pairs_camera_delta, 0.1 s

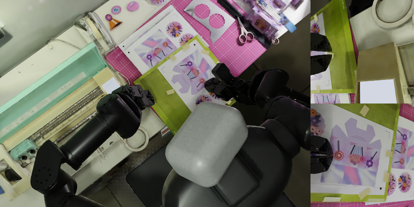R 216 -83 1333, -41 -19 89, 65 -74 14, 0. L -14 -19 1246, 37 0 93, -40 -90 16, 4. Camera 1317, 0 -17 -98

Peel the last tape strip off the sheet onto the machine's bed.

R: position x=-2 y=-4 z=-1 rotation rx=+0.5 ry=-0.4 rz=+0.1 | L: position x=+37 y=-19 z=+19 rotation rx=+0.3 ry=+1.0 rz=+3.9 grip=+26
